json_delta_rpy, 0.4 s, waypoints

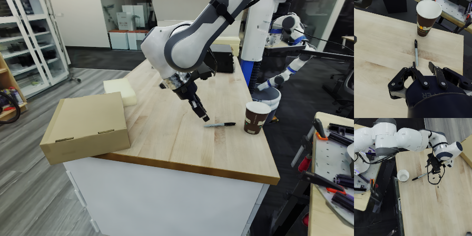R 514 93 67, -44 -36 -82, -64 77 1, 49. Camera 276 624 433, 48 -68 -55, -82 -57 0

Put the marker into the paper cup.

{"arm": {"position": {"x": 6.8, "y": -3.7, "z": -9.3}, "rotation": {"roll": -0.7, "pitch": 0.0, "yaw": 1.8}}}
